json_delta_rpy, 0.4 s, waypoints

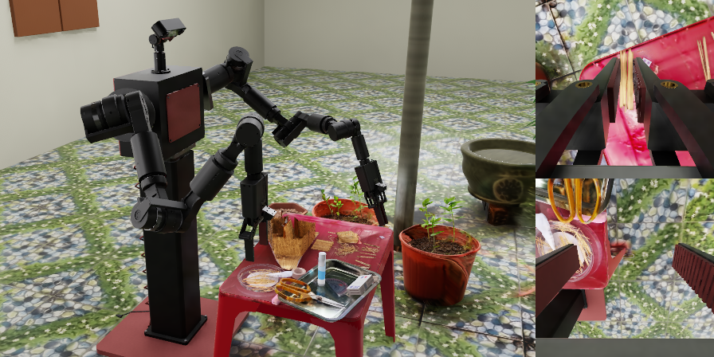R 451 -426 183, 2 2 -100, -2 -100 -2, 86. L 700 189 54, 38 -14 -92, -36 -93 0, 12. Camera 939 -1676 886, -32 88 -34, 94 34 0

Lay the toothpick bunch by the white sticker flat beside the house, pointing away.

{"right": {"position": {"x": -0.2, "y": 0.2, "z": -0.2}}, "left": {"position": {"x": -139.7, "y": 8.4, "z": 8.7}, "rotation": {"roll": -0.3, "pitch": 0.0, "yaw": 9.4}, "grip": 0.06}}
